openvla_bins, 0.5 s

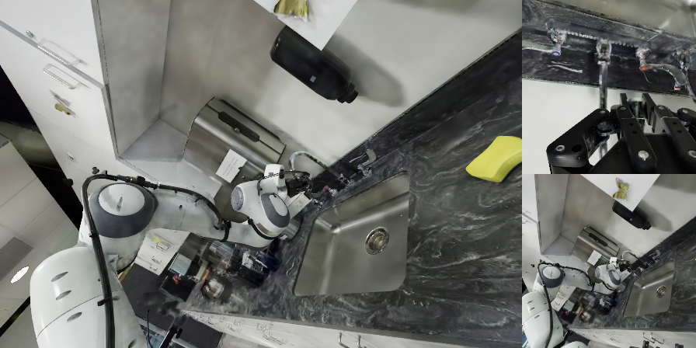R 176 39 933, 71 -9 69, -50 63 59, 22. Camera 484, -84 -53 -13

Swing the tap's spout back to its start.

122 134 138 127 124 125 64
